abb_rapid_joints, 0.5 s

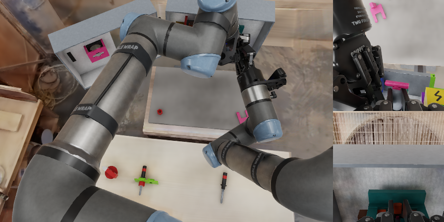R joints -56 -137 -107 65 69 88, 733 -111 1120, 97 22 1, 2 -1 -100, 17. L joints -107 -123 -70 -58 79 165, 703 -73 1129, 24 -28 -93, 10 96 -26, 15. Camera 247 80 1769, 35 5 -94, 5 -100 -3
T_ROB_R: MoveAbsJ [-55.8,-136.7,-107.3,65.0,68.7,88.4], vmax, fine, tool0;
T_ROB_R: g_MoveTo 16.6;
T_ROB_L: MoveAbsJ [-106.7,-122.6,-70.4,-58.3,78.6,165.3], vmax, fine, tool0;
T_ROB_L: g_MoveTo 15.5;

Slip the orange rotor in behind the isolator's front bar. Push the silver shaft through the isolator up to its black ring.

T_ROB_R: g_MoveTo 16.4;
T_ROB_L: MoveAbsJ [-106.7,-122.6,-70.2,-58.6,78.6,165.4], vmax, fine, tool0;
T_ROB_L: g_MoveTo 28.8;
